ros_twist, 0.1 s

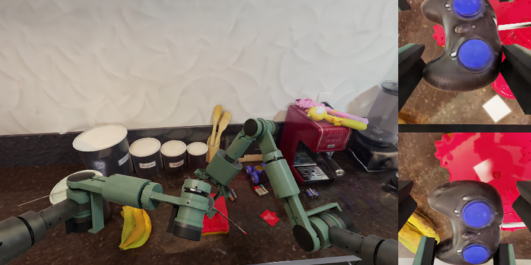R 601 -24 103, 6 42 -91, -48 -78 -39, 74. L 550 2 110, 54 0 -84, -57 -73 -37, 59. Base. Camera 98 -2 690, 85 0 -53, -1 -100 -1

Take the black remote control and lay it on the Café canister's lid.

right_twist: {linear: {x: 0.072, y: -0.069, z: 0.042}, angular: {x: 0.00, y: 0.00, z: 0.00}}
right_gripper: {position: 0.075}
left_twist: {linear: {x: 0.062, y: 0.031, z: 0.023}, angular: {x: -0.09, y: 0.03, z: -0.01}}
left_gripper: {position: 0.018}
cmd_vel: {linear: {x: 0.000, y: 0.000}, angular: {z: 0.00}}
